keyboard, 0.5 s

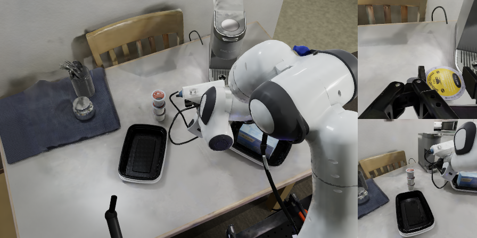R 76 1031 827, -12 41 90, 98 -7 16, 49. Camera 1159, 0 83 56, 100 0 0

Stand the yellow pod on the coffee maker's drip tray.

> d72 f11 w79 i1 e9 j1 x40
